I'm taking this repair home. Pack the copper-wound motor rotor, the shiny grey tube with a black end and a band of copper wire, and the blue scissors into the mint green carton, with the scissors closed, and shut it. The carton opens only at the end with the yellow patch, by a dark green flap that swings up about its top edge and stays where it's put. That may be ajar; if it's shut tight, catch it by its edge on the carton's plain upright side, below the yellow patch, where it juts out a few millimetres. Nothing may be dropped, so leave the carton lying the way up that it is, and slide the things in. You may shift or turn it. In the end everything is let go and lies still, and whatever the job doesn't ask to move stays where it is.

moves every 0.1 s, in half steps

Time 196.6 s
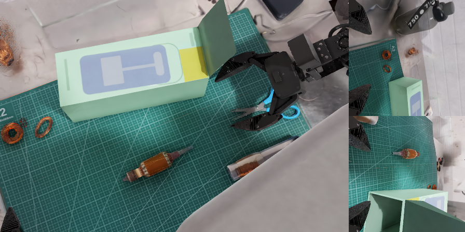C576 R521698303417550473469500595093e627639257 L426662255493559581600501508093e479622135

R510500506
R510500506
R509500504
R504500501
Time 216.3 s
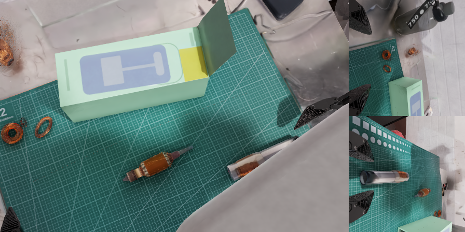C576 R562696284421550464459500591058e643625239 L426662255493559581600501508092e479622135

R484524498
R483524495
R486518497
R488514497
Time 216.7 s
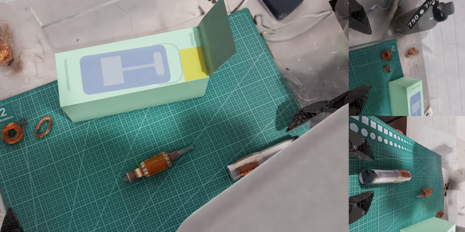C576 R559700283421550464459500591059e641628239 L426662255493559581600501508092e479622135

R490512498
R490512498
R493512497
R493510497
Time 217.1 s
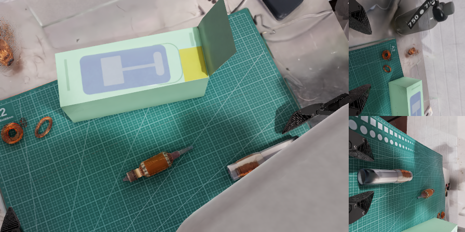C576 R557702282421550464459500591059e640629239 L426662255493559581600501508092e479622135

R492510499
R494506500
R496504500
hold
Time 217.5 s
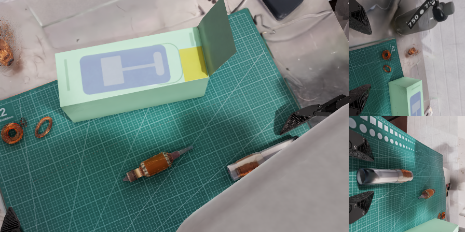C576 R557703282421550464459500591059e640630239 L426662255493559581600501508092e479622135

hold
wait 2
R500500500500498500460
R500500500500498500460
R500500500500500500460
